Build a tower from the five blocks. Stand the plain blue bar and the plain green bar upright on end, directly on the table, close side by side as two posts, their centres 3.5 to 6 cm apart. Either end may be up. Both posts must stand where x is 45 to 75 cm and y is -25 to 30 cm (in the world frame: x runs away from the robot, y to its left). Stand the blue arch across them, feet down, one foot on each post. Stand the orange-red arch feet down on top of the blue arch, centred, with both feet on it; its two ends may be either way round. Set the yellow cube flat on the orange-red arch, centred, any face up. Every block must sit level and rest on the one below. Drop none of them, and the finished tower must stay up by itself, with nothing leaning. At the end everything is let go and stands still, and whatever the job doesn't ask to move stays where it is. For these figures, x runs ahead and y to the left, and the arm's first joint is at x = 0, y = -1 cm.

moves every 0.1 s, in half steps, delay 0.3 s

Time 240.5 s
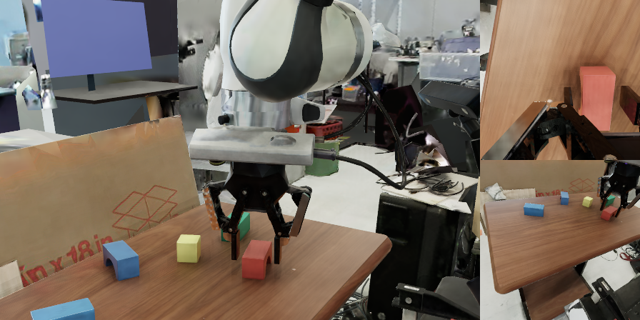C514 R504573411499600500402499521059e569424359

R453390442463530511500
R445428432457534514500
R441460435456534516500
R439484438455534517500
R434496438456534520500
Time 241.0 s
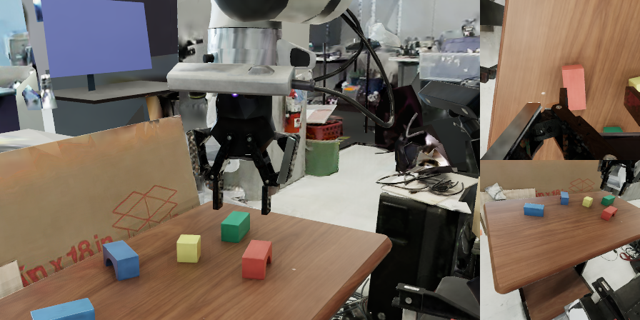C514 R499556408497600492405500531060e574419355

R429504439456534523500
R426508440457534526500
R423510441458532528500
R421510444460532532500
R419512448464532534500
